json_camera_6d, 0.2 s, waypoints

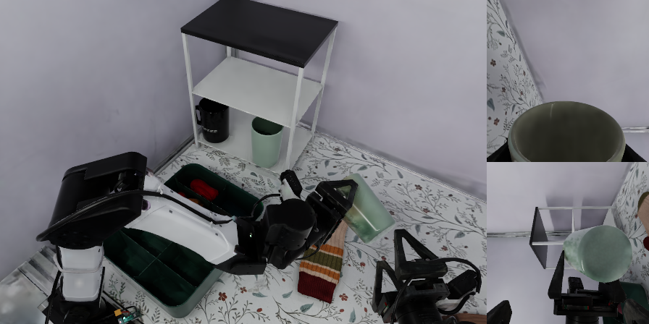R 238 147 578, -8 -72 68, 0 69 73, 95. L 191 71 692, 74 -43 52, 15 -65 -74, 81. Camera 755, 0 -68 -73
{"right": {"position": [0.238, 0.147, 0.578], "rotation": [0.996, -0.060, 0.059, -0.001, 0.686, 0.727], "gripper": 0.095}, "left": {"position": [0.191, 0.071, 0.692], "rotation": [-0.657, -0.630, 0.414, 0.153, -0.649, -0.745], "gripper": 0.081}}

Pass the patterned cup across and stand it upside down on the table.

{"right": {"position": [0.238, 0.150, 0.580], "rotation": [0.996, -0.066, 0.058, 0.004, 0.693, 0.721], "gripper": 0.095}, "left": {"position": [0.189, 0.050, 0.667], "rotation": [-0.679, -0.551, 0.485, 0.022, -0.675, -0.737], "gripper": 0.040}}
